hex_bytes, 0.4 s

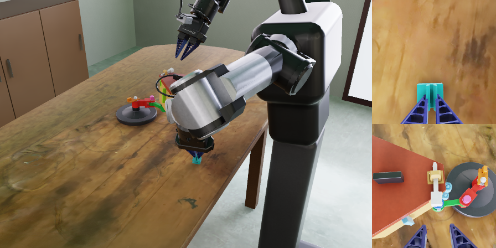R -24 530 1372, -50 74 -44, -74 -10 67, 25. L 39 759 1059, 13 87 48, 97 0 -25, 9. Camera 788, 0 51 86, 100 0 0

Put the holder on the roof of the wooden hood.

800800800800800800C1C89E7FB708800800800FFF
